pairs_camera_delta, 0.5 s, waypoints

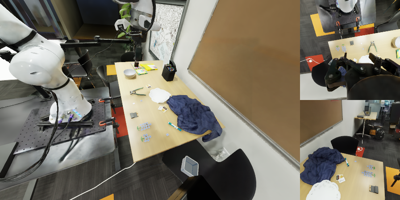R -81 -208 519, -23 71 67, -16 -70 69, 87. Camera 754, 10 -68 -73

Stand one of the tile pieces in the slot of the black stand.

position x=+93 y=+172 z=+76 rotation rx=-11.7 ry=+31.5 rz=+3.6
